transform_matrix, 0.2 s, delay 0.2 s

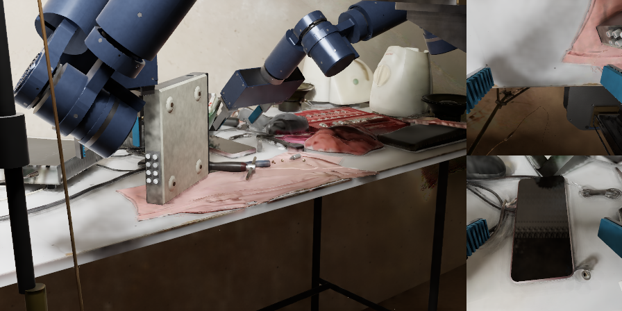R 539 10 72, 71 2 -71, 2 -100 0, 92. L 325 428 129, 0 -1 -100, 1 -100 1, 92. Camera -616 924 394, 76 -60 -26, -62 -79 0
right matrix: 0.706 0.019 0.708 0.539 0.011 -1.000 0.015 0.010 0.708 -0.003 -0.706 0.072; gripper: 0.092
left matrix: 1.000 0.006 -0.004 0.325 0.006 -1.000 -0.009 0.428 -0.004 0.009 -1.000 0.129; gripper: 0.092

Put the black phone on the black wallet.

right matrix: 0.707 0.018 0.707 0.546 0.012 -1.000 0.013 0.014 0.707 -0.001 -0.707 0.051
left matrix: 1.000 0.006 -0.005 0.325 0.006 -1.000 -0.009 0.428 -0.005 0.009 -1.000 0.129; gripper: 0.091
